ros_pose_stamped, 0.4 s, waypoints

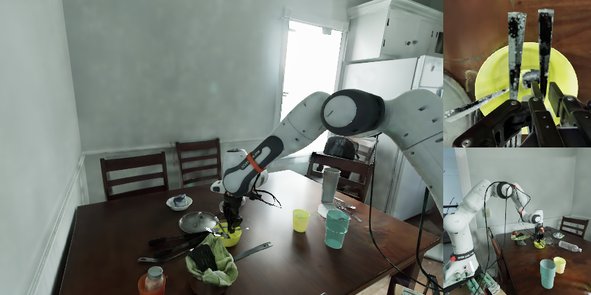R 655 -144 64, 0 -1 -100, -90 44 -1, 17. Camera 190 546 622, 59 -77 -24, -79 -61 3
pose: {position: {x: 0.6546, y: -0.1439, z: 0.0639}, orientation: {x: -0.529, y: 0.848, z: -0.003, w: 0.001}}
gripper: {position: 0.0165}

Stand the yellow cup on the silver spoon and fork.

pose: {position: {x: 0.6530, y: -0.1451, z: 0.0759}, orientation: {x: -0.530, y: 0.848, z: -0.001, w: -0.001}}
gripper: {position: 0.0161}
